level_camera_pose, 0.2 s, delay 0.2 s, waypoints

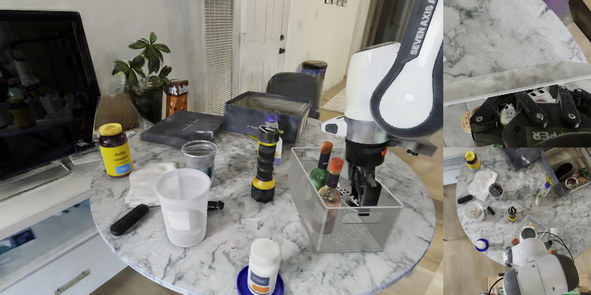R 320 387 468, 13 99 -7, -17 -5 -98, 53. Camera 444, 0 45 89, 100 0 0
R580597367513599493483495402053

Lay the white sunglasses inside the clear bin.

R579600367513599492481494402013
